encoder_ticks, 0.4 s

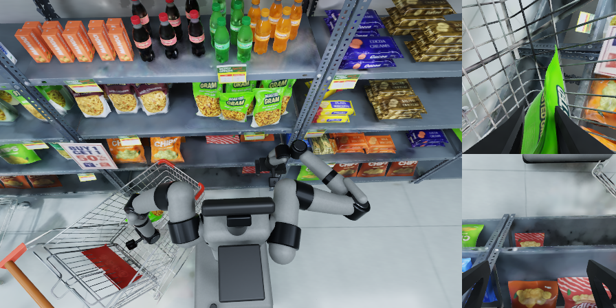R joints -4 74 -7 -142 -22 -50 -91, 304 -177 -16, -1 3 -100, 1 100 3, 89. L joints -29 45 -123 -58 -116 -1 -64, 161 495 -315, 54 62 -57, 49 32 81, 28. Camera -186 31 1043, 49 -3 -87, -5 -100 1
1998,2886,1973,437,1792,1474,1011,89,1716,2563,653,1392,723,2038,1315,28

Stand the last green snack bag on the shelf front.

1998,2886,1973,437,1792,1474,1011,89,1718,2562,651,1391,722,2041,1316,14
